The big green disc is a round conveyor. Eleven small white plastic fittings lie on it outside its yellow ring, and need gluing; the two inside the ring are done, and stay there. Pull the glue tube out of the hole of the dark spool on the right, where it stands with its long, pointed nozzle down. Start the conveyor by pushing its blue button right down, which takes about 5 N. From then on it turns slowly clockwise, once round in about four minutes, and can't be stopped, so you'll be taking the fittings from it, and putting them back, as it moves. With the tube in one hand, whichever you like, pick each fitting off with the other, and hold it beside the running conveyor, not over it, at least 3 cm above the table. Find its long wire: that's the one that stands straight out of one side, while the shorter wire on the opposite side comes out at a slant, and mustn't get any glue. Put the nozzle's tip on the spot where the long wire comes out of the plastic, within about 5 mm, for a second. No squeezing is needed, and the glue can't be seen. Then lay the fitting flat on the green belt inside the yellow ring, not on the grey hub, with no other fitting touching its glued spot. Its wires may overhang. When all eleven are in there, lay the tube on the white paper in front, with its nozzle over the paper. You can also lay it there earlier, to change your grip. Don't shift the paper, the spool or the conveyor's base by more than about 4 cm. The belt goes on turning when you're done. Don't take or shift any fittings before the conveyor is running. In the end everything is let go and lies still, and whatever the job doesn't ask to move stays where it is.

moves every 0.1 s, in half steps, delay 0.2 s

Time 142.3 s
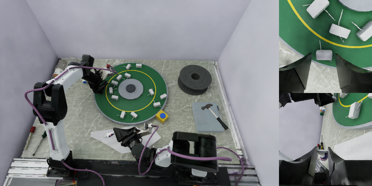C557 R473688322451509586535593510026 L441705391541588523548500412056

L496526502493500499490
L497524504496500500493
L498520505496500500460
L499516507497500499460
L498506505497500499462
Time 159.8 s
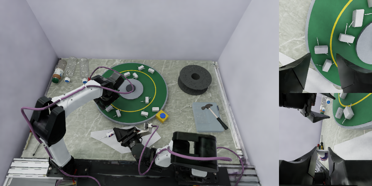C557 R473688322451509586535593510026 L456697361470588537571494570063

hold
hold
hold
hold
hold
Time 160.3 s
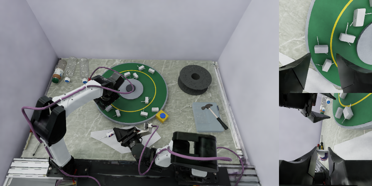C557 R473688322451509586535593510026 L456697361470588537571495570063

hold
hold
hold
hold
hold
hold
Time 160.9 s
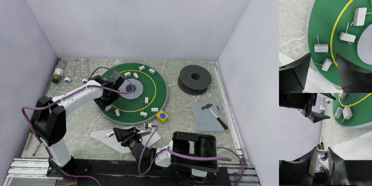C557 R473688322451509586535593510026 L456697361470588536571495570063

hold
hold
hold
hold
hold
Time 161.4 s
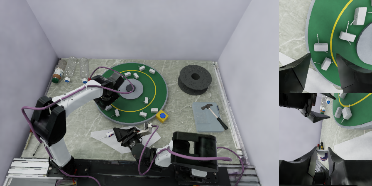C557 R473688322451509586535593510026 L456697361470588537571495570063

hold
hold
hold
hold
hold
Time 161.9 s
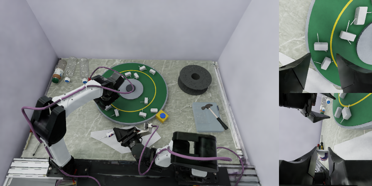C557 R473688322451509586535593510026 L456697361470588537571495570063

hold
hold
hold
hold
hold
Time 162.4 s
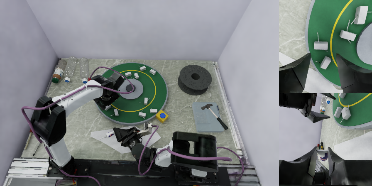C557 R473688322451509586535593510026 L456697361470588537571495570063

hold
hold
hold
hold
hold
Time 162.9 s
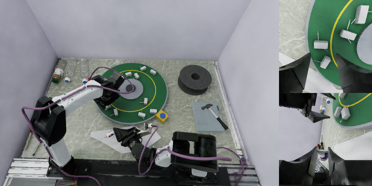C557 R473688322451509586535593510026 L456697361470588537571495570063

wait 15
L498500501498502501500
L496500502498504501500
L488500507496508502500
L481502511495514503500
L475506516495518503500
L470508524495520503500
L471524525494520501500
L477538520494520501500
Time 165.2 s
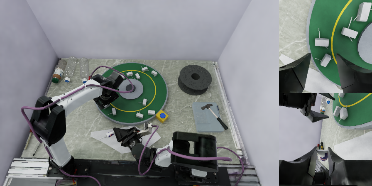C557 R473688322451509586535593510026 L454697363470588537575498566063

L485554510493518499500
L492564502493514499500
L498558501494510497500
L501546502497506495500
L500534504499504494500
